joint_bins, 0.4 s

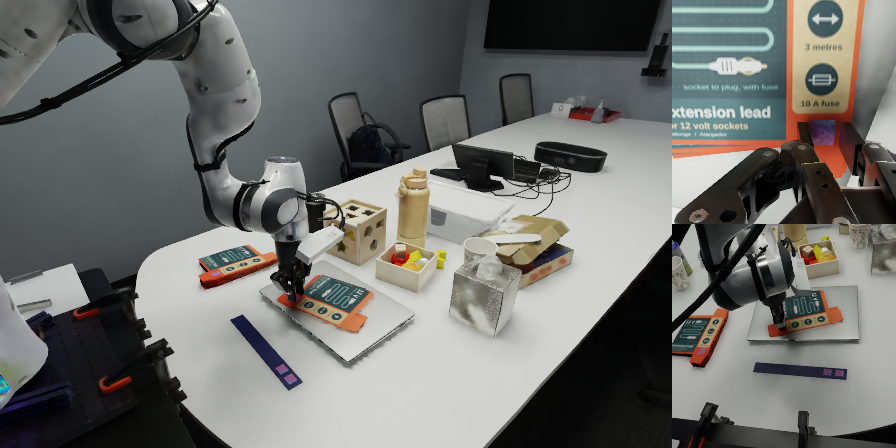R joints -12 48 10 -118 -31 165 -83, 552 23 49, 2 0 -100, -96 -28 -2, 27. Camera 123 -661 629, 57 69 -44, 77 -64 -2

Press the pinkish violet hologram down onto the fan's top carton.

130 123 128 127 129 124 129 74
